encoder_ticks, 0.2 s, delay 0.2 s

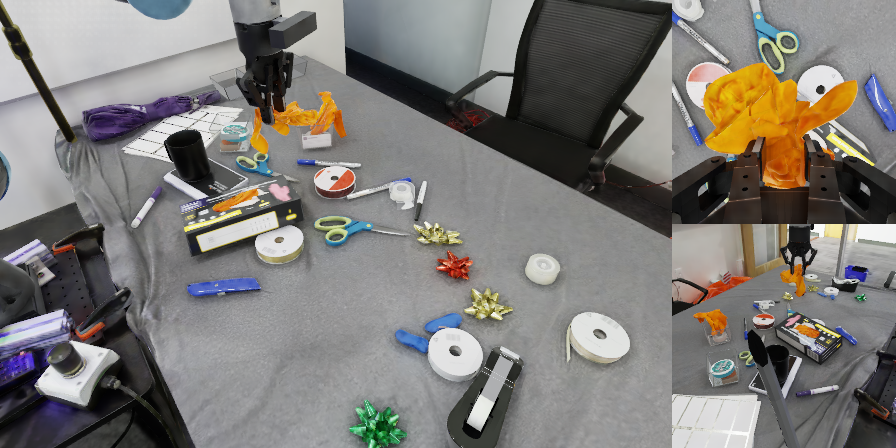R joints -203 -80 97 -108 -90 41, 558 -94 270, 0 -1 -100, -90 -44 0, 28. Camera 269 -722 614, 40 62 -68, 81 -58 -5
-265,1140,3156,822,1022,2509,28

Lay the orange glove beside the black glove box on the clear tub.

-121,1340,2906,875,1026,2445,18
